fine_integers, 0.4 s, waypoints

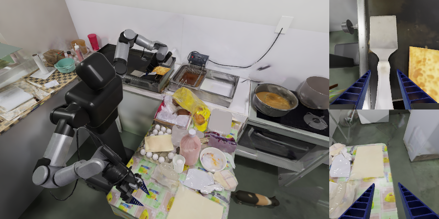R 486 -376 251, 79 -7 -61, -9 -100 0, 51. L 47 543 251, -57 5 -82, 8 100 0, 59. Camera 661 -565 1108, -26 64 -72, 93 38 0
48598,-37565,25146,27816,-1241,13590,5139,4736,54284,25094,-1070,-25288,-308,5869

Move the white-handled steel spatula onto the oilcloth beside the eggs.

48592,-37553,25136,27805,-1237,13590,5042,4737,54287,25049,-1076,-25279,-302,0
